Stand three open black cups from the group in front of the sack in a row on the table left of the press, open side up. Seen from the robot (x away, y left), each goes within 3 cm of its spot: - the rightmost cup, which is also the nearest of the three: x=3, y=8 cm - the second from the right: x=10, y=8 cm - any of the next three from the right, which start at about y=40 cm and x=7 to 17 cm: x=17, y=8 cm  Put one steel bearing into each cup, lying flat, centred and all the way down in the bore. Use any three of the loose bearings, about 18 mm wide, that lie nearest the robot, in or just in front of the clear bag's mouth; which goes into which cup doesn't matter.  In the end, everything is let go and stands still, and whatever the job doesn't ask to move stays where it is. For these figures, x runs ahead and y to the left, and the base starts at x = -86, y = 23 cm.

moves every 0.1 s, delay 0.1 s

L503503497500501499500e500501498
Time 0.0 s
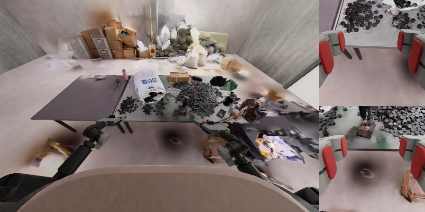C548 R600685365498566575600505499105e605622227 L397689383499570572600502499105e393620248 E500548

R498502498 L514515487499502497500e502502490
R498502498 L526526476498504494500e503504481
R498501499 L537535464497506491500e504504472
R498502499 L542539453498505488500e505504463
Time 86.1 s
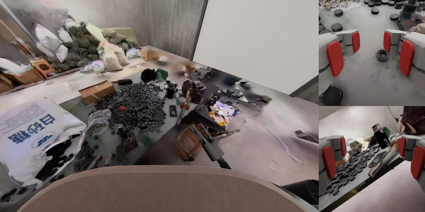C549 R577675345462490592576553537106e608626242 L394691291479557580597503523052e371600185 E500548

L457513473500496502500e491484494
L453512471501496501500e491482493
L452509470500497500500e490480494
L449507468500497501500e490479494
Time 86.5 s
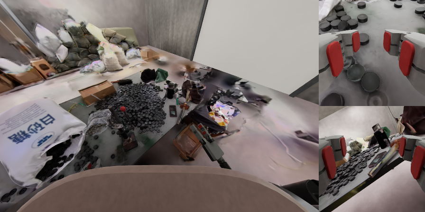C549 R577675345462490592576553537106e608626242 L375696279474555579595503530052e367593182 E500548

L449505468500497501500e491481495
L451503469e491480496
L455500473499498500500e492481497
L458497476e493483498
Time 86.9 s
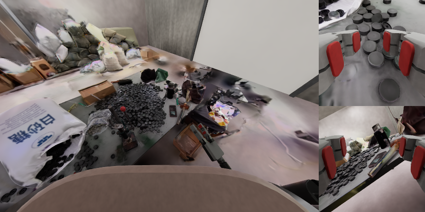C549 R577675345462490592576553537106e608626242 L354698267470555578594503534052e363584180 E500548

L463497478499499500500e494485498
L469497482499499500500e495487499
L478497487499499500500e496490499
L488498493e498494499
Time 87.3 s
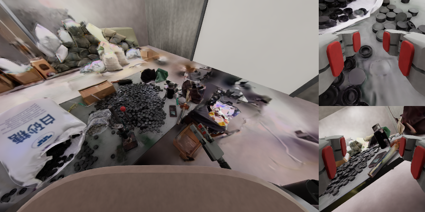C549 R577675345462490592576553537106e608626242 L339696259469556577593503536051e361579180 E500548

L495499497e499497500
hold
hold
hold
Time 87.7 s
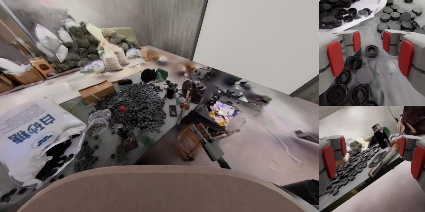C549 R577675345462490592576553537106e608626242 L337696257469557576593503536051e361578180 E500548

hold
hold
hold
hold
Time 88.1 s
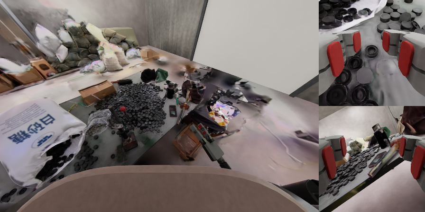C549 R577675345462490592576553537106e608626242 L337696257469557576593503536050e361578180 E500548

hold
hold
hold
hold
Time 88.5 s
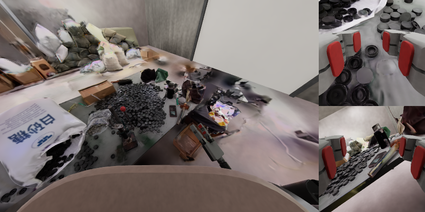C549 R577675345462490592576553537106e608626242 L337696257469557576593503536050e361578180 E500548

hold
hold
hold
hold
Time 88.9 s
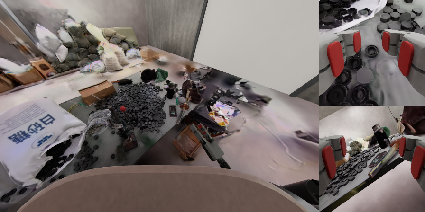C549 R577675345462490592576553537106e608626242 L337696257469557576593503536050e361578180 E500548

hold
hold
hold
hold
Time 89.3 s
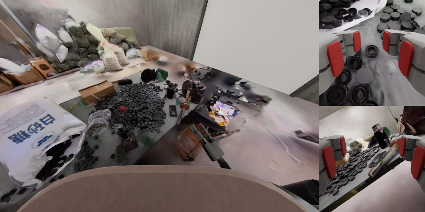C549 R577675345462490592576553537106e608626242 L337696257469557576593503536050e361578180 E500548

hold
hold
hold
hold
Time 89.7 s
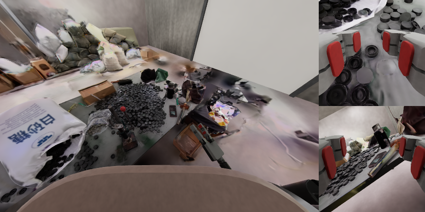C549 R577675345462490592576553537106e608626242 L337696257469557576593503536049e361578180 E500548

hold
hold
hold
hold
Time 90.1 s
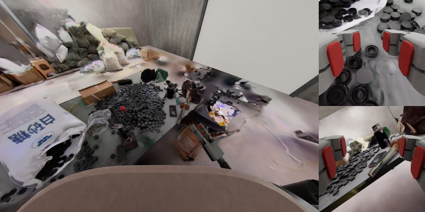C549 R577675345462490592576553537106e608626242 L337696257469557576593503536049e361578180 E500548

hold
hold
hold
hold
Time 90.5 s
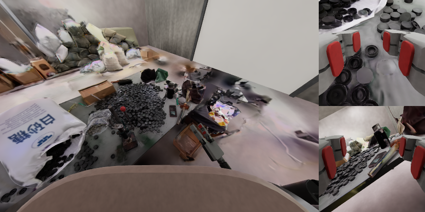C549 R577675345462490592576553537106e608626242 L337696257469557576593503536049e361578180 E500548

hold
hold
hold
hold
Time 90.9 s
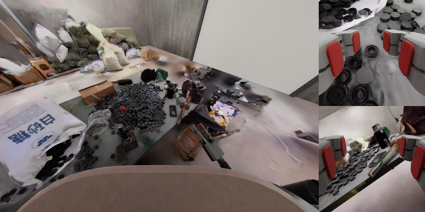C549 R577675345462490592576553537106e608626242 L337696257469557576593503536050e361578180 E500548

hold
hold
hold
hold
